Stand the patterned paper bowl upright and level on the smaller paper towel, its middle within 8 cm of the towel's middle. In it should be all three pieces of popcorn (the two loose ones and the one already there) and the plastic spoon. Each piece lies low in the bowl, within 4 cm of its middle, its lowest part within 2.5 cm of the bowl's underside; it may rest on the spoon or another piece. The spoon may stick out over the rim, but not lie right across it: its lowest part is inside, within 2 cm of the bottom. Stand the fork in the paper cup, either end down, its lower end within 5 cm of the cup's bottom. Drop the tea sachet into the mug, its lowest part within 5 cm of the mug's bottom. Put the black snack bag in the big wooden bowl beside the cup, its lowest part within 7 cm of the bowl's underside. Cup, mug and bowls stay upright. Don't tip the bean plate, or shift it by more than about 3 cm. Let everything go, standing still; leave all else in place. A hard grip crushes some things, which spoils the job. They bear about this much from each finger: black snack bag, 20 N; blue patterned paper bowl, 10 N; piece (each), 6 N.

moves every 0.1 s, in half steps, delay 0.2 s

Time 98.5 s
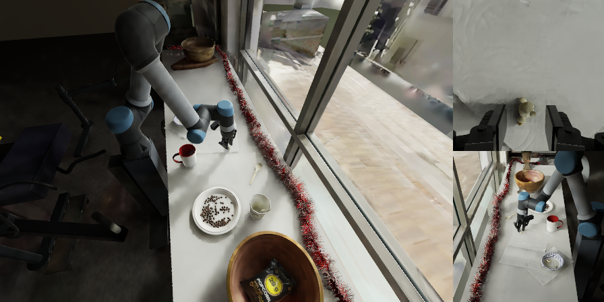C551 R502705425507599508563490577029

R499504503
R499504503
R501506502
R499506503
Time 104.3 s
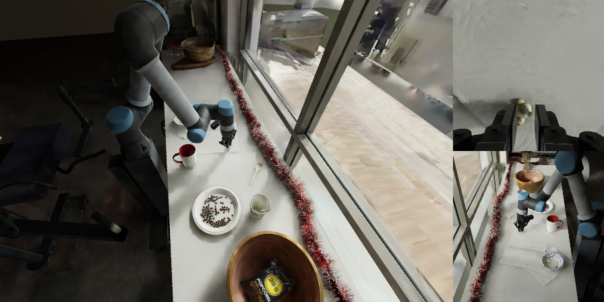C551 R502703425506599508563490577015

R502486499
R503496498
R502496499
R502498499
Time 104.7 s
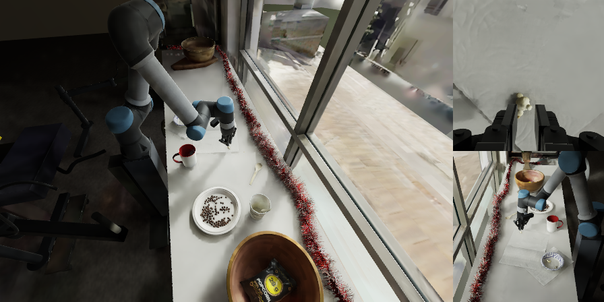C551 R502700425506599508563490577015

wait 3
R502506499500500500511
R502510499500500500511
R500514500500500500510
R500514500
R500516500
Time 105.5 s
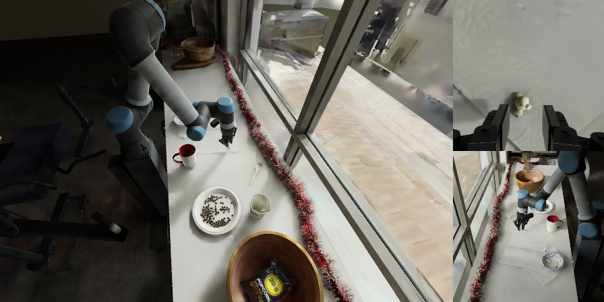C551 R503700425507599508563489577026

R498514501
R498514501
R498512501
R498512501501498502500
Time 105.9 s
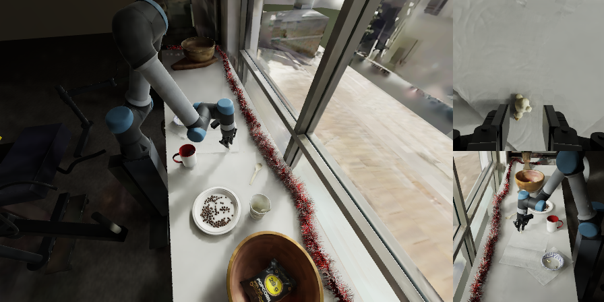C551 R503702425507599508563489577026

R498510501
R498510501
R497508499
R497508499
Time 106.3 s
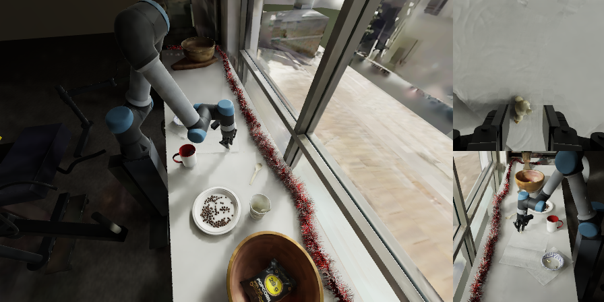C551 R503704425506599508563489577026

R498508501
R498510501
R498510501
R498508501
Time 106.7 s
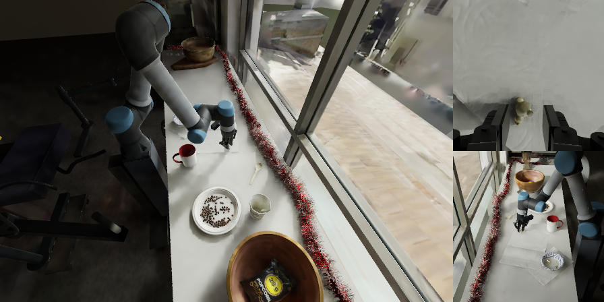C551 R503705425506599508563489577026

R498508501
R498508501
R498510501
R498510501
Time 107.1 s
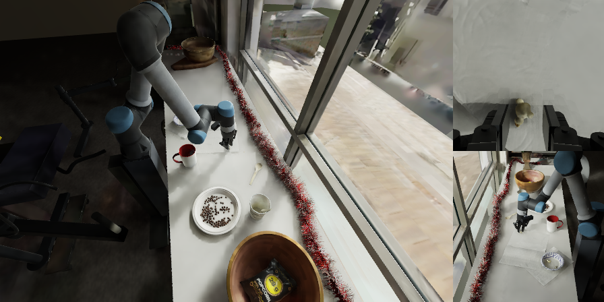C551 R503706425506599508563489577026

R498508501
R498506501
R498504501500500500495
R498504501500500500495
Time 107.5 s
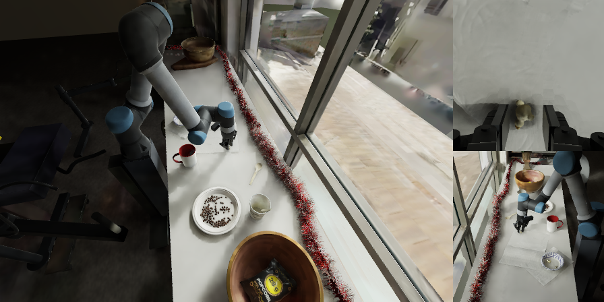C551 R503706425506599508563489577026

R498502501500500500495
hold
R498502501500500500494
R498502501500500500494
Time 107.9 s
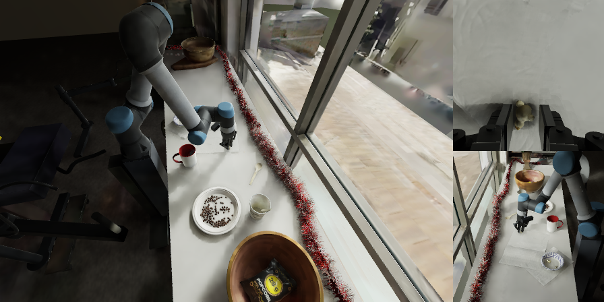C551 R503707425507599508563489577021

R498500501500500500494
hold
hold
hold
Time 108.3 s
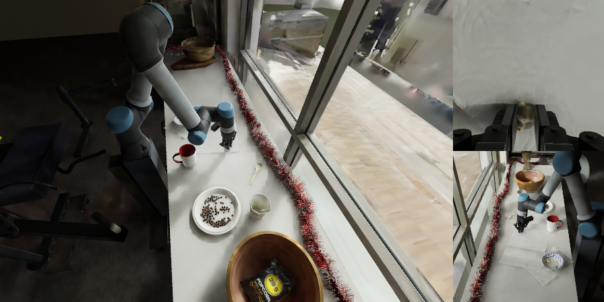C551 R503707425507599508563489577015

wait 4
R500488500
R500476500
R500466500
R502466499
R502466499
R503478498
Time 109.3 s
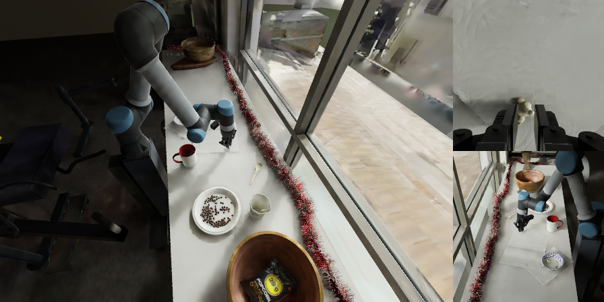C551 R502703425506599509563489577014

R503488498
R504496500
R504496500
R504498500
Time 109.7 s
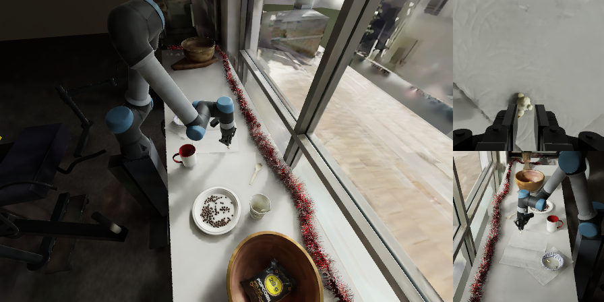C551 R502700425506599509563489577014

R505498497
R503498498
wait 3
R502506499500500500506
R500512500500498500506
R500516500500498500506
R500516500
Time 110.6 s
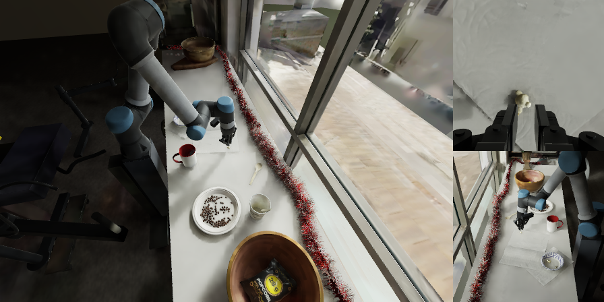C551 R503700425507599508562489577017

R498516501
R498516501
R498514501
R497514502501498502500
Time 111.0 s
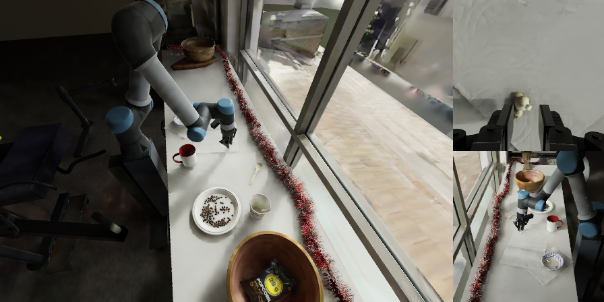C551 R503702425507599508562489578020

R497512502
R497512502
R497510499
R497510499
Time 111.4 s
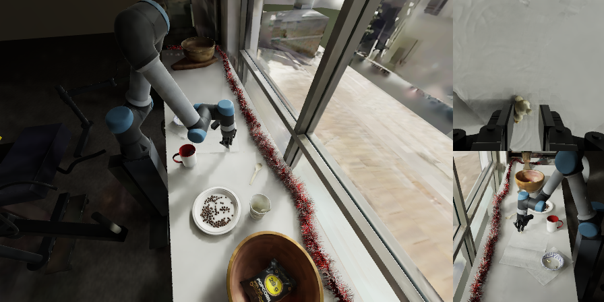C551 R503704425506599509561489578020

R497510499
R498508501
R497508502
R498508501
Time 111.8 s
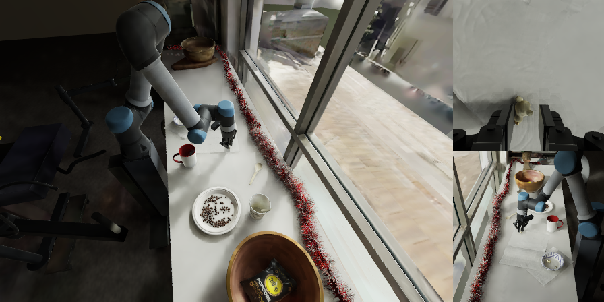C551 R503705425506599509561489578020

R496510500
R496508500
R497508502
R498510501
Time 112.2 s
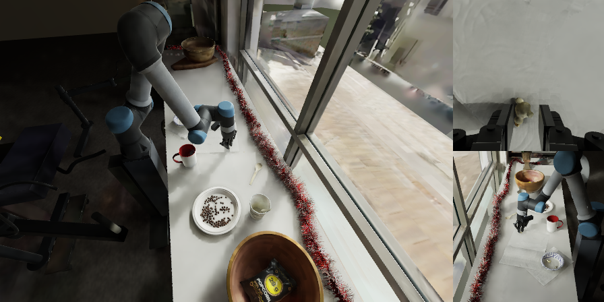C551 R503706425506599509561489578020

R498510501
R498510501
R498506501
R498504501
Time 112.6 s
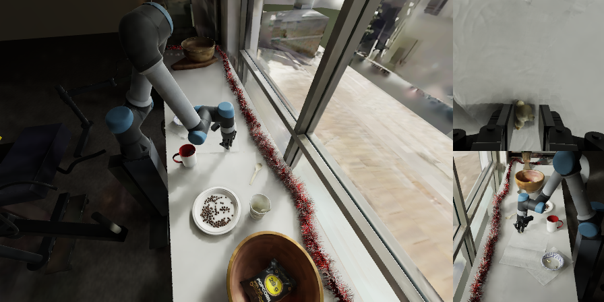C551 R503707425506599509561489578020

hold
hold
R498502501500500500495
R498502501500500500495
R498502501500500500495
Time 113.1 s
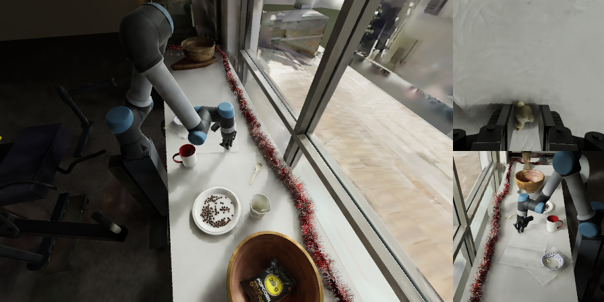C551 R503707425506599509561489578020

hold
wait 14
R500500500500500500505
R500500500500500500505
R500500500500500500505
